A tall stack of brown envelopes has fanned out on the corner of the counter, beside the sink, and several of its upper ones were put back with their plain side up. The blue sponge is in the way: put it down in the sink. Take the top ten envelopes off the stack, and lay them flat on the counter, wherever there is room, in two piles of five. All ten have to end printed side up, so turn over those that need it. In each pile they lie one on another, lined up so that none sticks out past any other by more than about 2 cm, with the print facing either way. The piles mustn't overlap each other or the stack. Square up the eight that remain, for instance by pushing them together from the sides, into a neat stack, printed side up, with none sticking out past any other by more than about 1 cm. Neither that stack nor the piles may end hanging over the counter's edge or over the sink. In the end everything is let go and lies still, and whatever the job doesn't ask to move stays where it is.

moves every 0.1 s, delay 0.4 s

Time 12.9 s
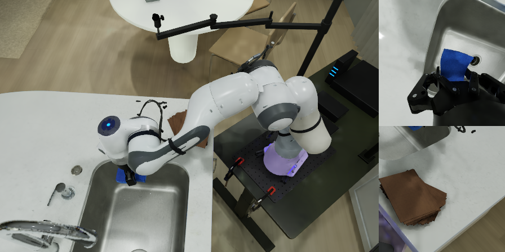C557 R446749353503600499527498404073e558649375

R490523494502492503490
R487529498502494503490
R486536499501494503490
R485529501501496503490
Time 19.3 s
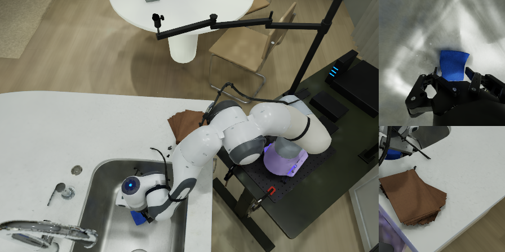C557 R450818336500600500563500422084e538680363

hold
R499499499
R499498499
R499483499
R499468499
R500446500
R503429501
R505419502
R507415502
R508416503
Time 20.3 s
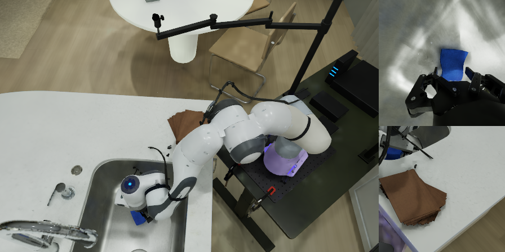C557 R448814336499600500562500422084e540677364

R508419504
R507421505
R506422505
R506422507503499500500
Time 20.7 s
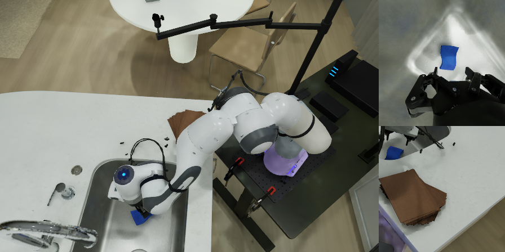C557 R447791335500600499562499422084e546665366

R505422509503499500500
R510425517504496500495
R516428525504493501495
R522445532504490501482
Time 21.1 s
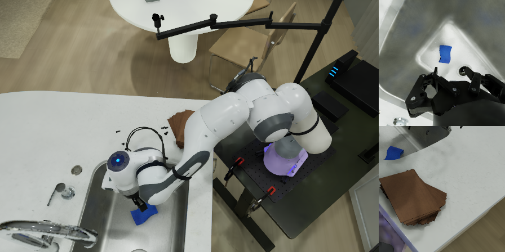C557 R449767335500600497563497422084e554654370

R527461537504488501485
R532475540504487501488
R525486534504490501500
R527491535504489501485
